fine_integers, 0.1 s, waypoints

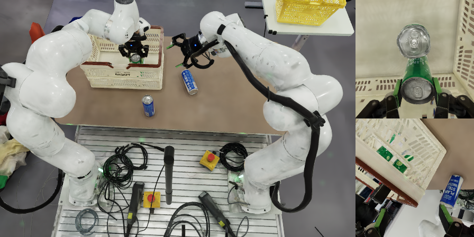R 473 19 227, -8 79 -61, -68 -49 -55, 87. L 509 197 154, -1 0 -100, 2 -100 0, 54. Camera -268 -20 1130, 43 0 -90, 4 -100 2
47284,1865,22739,-21272,7908,4908,8750,50861,19718,15391,-31397,-335,149,5389

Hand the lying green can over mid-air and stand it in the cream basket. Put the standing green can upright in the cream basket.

47110,940,21704,-21852,7516,4420,8760,50868,19716,14445,-31450,-314,119,1365
